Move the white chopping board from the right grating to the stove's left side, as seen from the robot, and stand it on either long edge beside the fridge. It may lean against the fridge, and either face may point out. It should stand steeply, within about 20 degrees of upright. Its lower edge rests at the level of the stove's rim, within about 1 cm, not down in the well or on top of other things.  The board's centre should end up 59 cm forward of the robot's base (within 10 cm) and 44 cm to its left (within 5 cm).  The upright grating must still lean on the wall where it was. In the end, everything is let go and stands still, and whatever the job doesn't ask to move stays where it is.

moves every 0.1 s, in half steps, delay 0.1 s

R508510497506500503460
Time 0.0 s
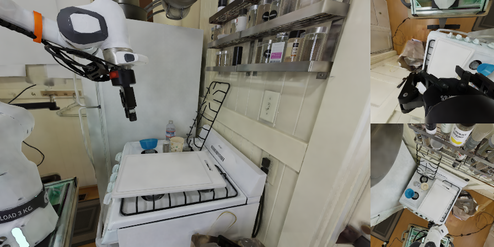C518 R455542384517598490456516588087e340472330

R515520495512500505460
R535546486526502513460
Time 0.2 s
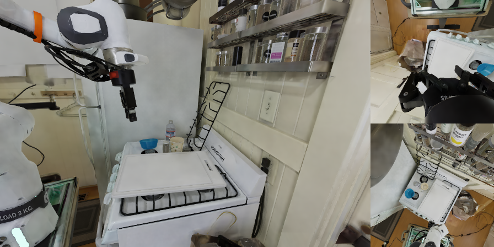C518 R456542384516598491456515589073e340472330

R550570481538502518467
R567592475551502525478
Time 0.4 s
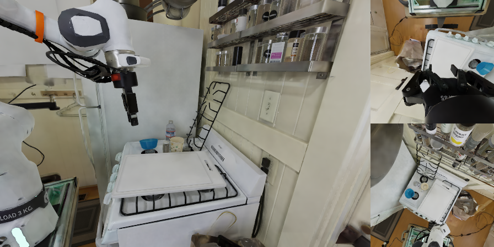C518 R458545383514599496456510589058e342471330

R577606470556502530488
R584612468559504530500
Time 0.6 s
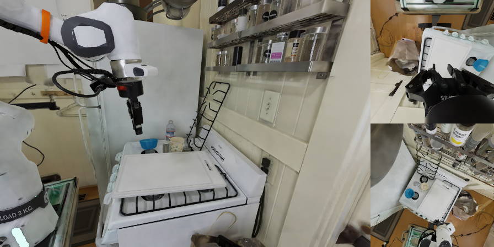C518 R462551381508599509457496590042e347469329

R588612470561504532500
R592612474559504530500
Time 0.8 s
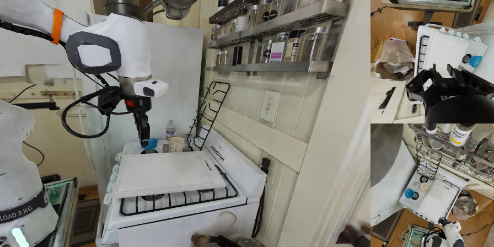C518 R468561377498596528460473588040e358464329

R597608475558504529500
R606606473555504529500
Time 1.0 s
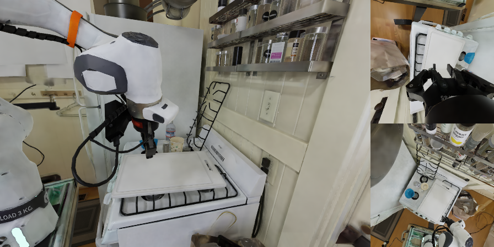C518 R472567376493591541463460584040e367462330

R612610467555502529500
R613612463552500529500
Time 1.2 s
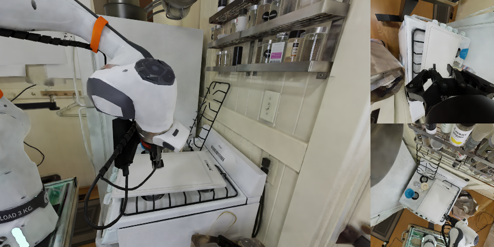C518 R477574374488582556469443576040e381460334

R620618458551498528500
R614620459545496528500
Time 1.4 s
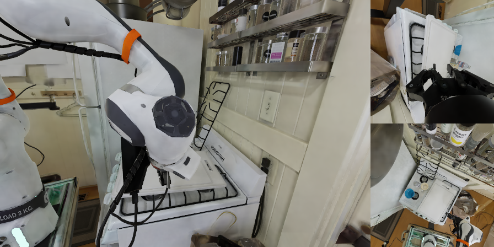C518 R485580372483568572476427564040e404462345

R602628458542494528500
R574620464532494524500
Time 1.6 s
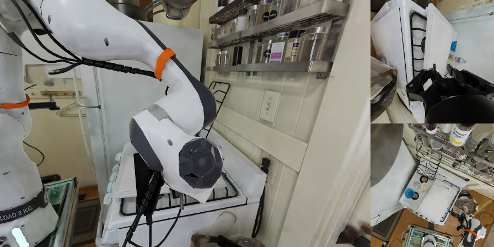C518 R491585370481561577479421557040e418467351

R556592475526494519500
R539548487516494509500
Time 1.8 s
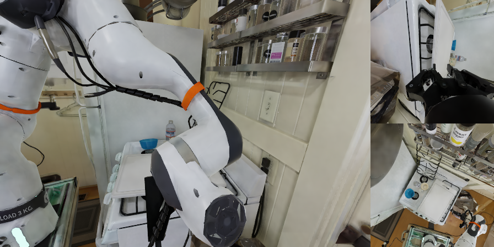C518 R495597367476551582486414550040e436480355

R531510496511496502500
R526486502507498498500
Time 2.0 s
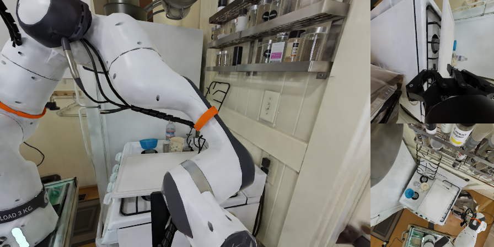C518 R497601366473549583487413548040e441484355

R519478503506500497500
R514478502506500497500
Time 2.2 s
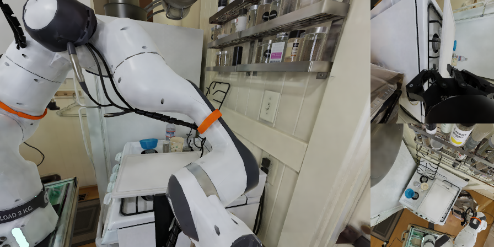C518 R498601366473549583486413547040e443486355

R510482501
R507486501
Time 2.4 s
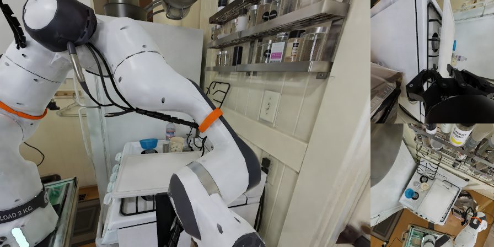C518 R499600366473549583486413546040e443486355

R504490501
R501494501
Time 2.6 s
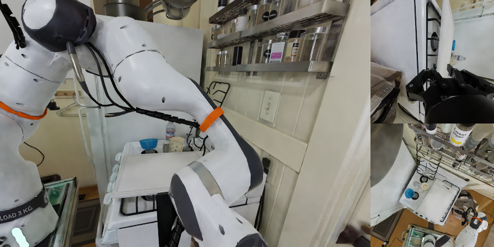C518 R499599366473548584486412546040e443486355

hold
hold
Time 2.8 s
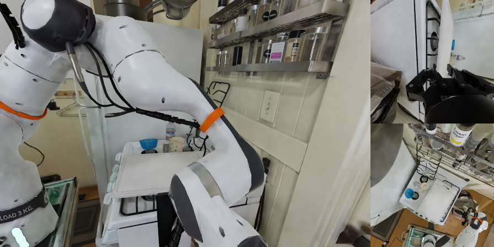C518 R499599366473547584486412545040e443486354

hold
hold
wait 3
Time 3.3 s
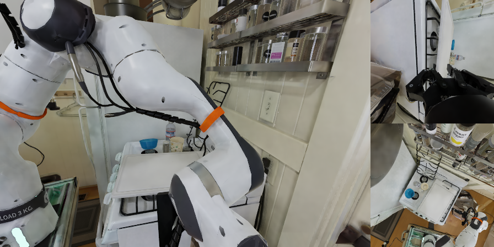C518 R500599366473547584486412545040e443486354

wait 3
R491508516
R484514532
R475528556500502500500
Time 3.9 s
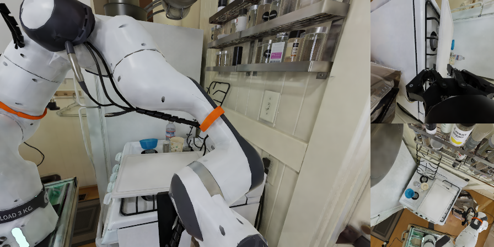C518 R499598367473547584486412545040e443486354

R471538576
R474534563
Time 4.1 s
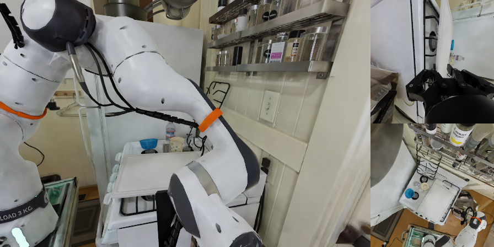C518 R498600372473546585487411544040e442485356

R476536559
R480534555496502496500
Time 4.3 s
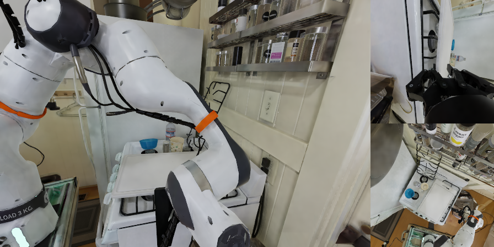C518 R496603377472545585487411544040e442485357

R482530546496504496500
R483528542496504496500
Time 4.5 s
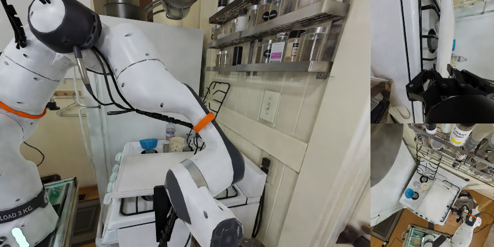C518 R495604380473546585487411544040e441485358

R487514529500502497500
R491500519504502498500
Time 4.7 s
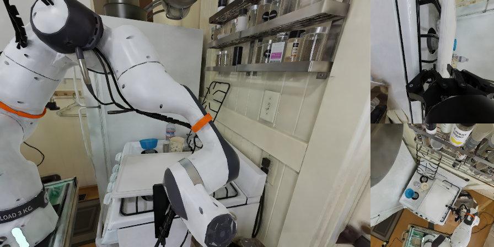C518 R494606384473546585487411544040e441485360

R495488506519502503500
R497480497533502506500
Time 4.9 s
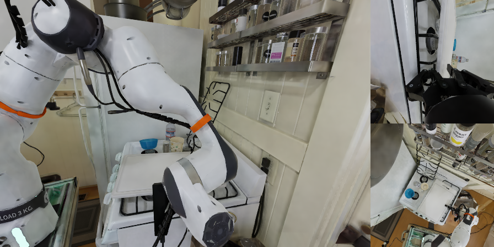C518 R493606385473545585488411543041e441485359

R498472496546502509500
R502474491553500513500
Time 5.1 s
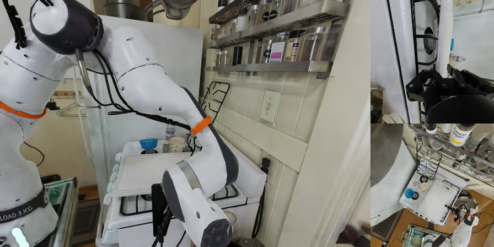C518 R493604385473539588489408537041e442486358

R505488491539498511460
R507502493524496506460
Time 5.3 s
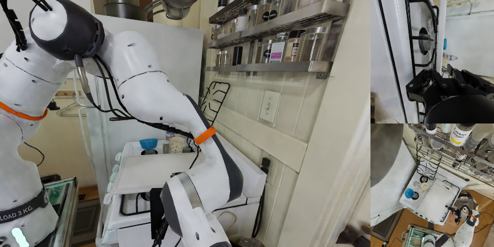C518 R492601384473524593494403523037e446490354

R507508498511496502464
R507504504507496501474
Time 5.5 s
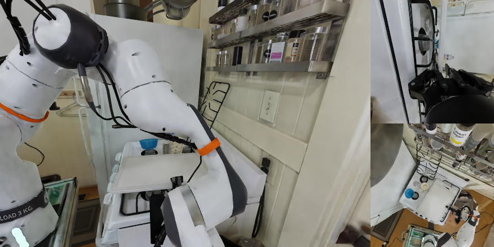C518 R493602383473522594494402521022e448492352

R506498505506496500484
R506504503503496500485
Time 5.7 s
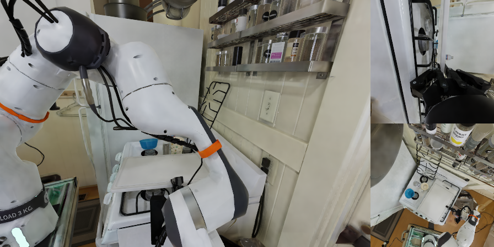C518 R493600384472519594494402519015e448493352

R504510501500498500486
R503512500500498500486
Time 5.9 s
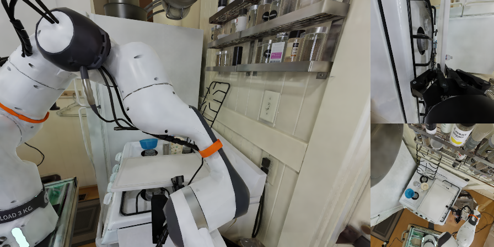C518 R493600384472519594494402518015e449493352

R501510499
R501510499
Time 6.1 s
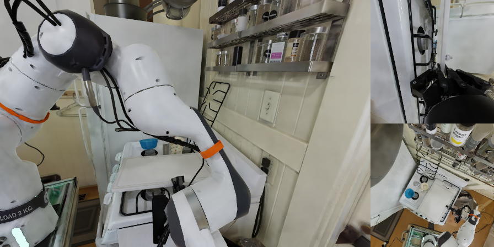C518 R493601384471518594494402518015e449494352

R500508497
R500508497
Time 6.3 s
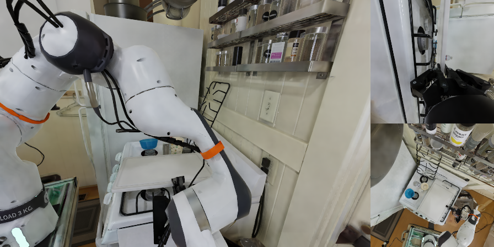C518 R493601384471518594494402517015e449494352

R503504476
R507502454501502501490
R513492427
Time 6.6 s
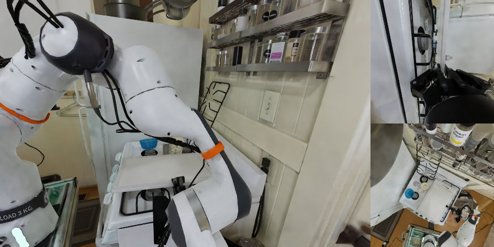C518 R493601384471518594495402517015e450495352

R519482400
R521470380
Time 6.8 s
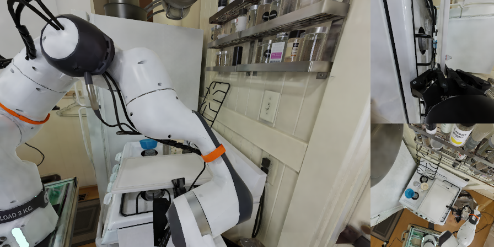C518 R494601382471517594495401516015e450496351

R517468393
R517436390489498500490
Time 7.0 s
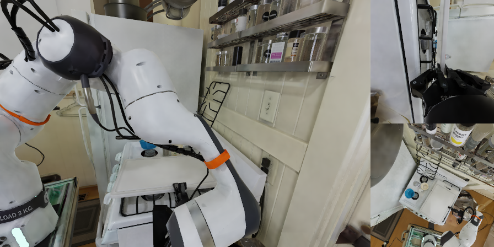C518 R495600375472517595495401516015e451497348

R514404390479496499490
R509370416465496497490
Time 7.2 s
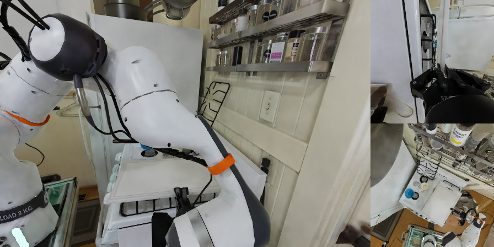C518 R497598367473519594495402518015e451496345

R505340439452498496490
R499360466459500497490
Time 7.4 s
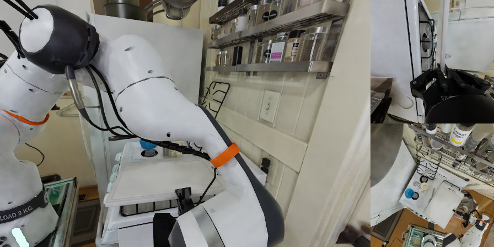C518 R499592361471528592493404527015e447491345

R489360503455502496490
R476366526453506495490
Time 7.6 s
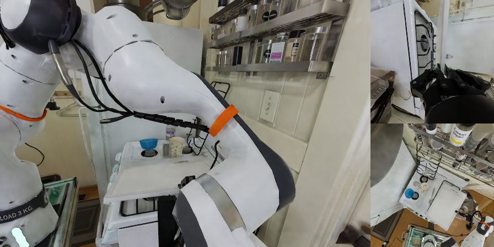C518 R500585359471536588491407535015e442485346

R465364552449506494490
R460360567446508491490
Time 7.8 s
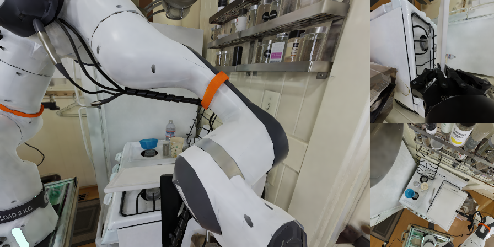C518 R501578361471547584489412546015e435478348

R457364582443508491490
R453372590444510490490
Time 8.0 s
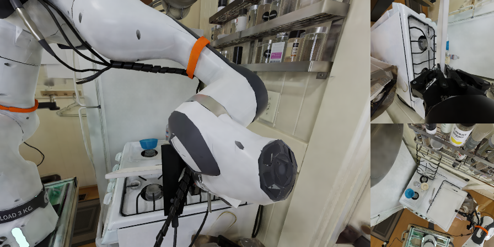C518 R501570365471559576486419558015e423470350

R450384598446510491490
R450394604447510489490
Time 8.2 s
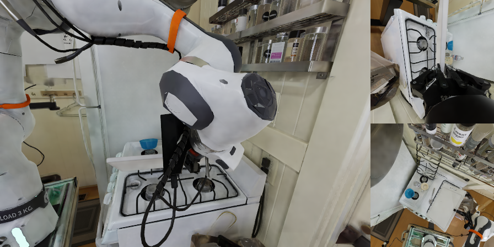C518 R499560373474573563484432572015e408463348

R452412602450510489490
R455428600456510489490
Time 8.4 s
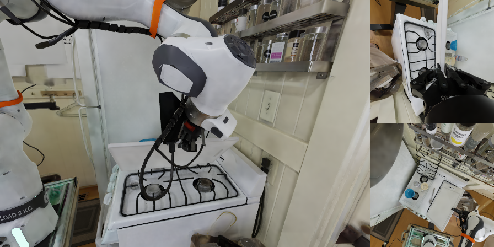C518 R497554381476582552482443580015e400460346

R461444584463510490490
R464454581467508491490
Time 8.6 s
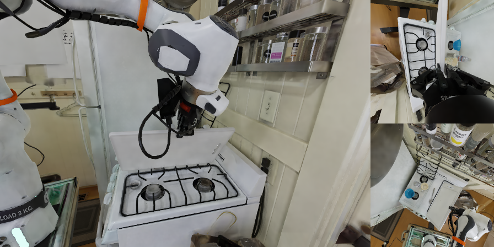C518 R495549388479588543482453586015e394459345

R464458581464508492490
R466462578466506493490
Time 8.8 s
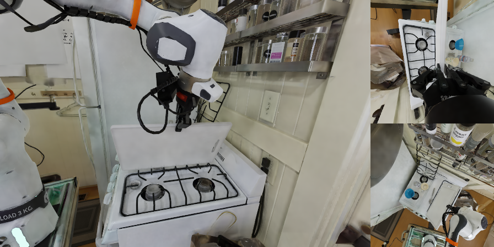C518 R494547392480591538481459589015e392459345

R455436587466506490490
R449412591467504489490
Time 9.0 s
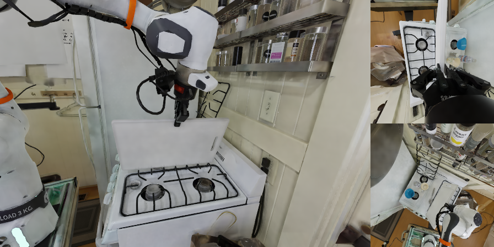C518 R493545398482594529481467593015e391459346

R440380586473502488490
R435348576480502487490
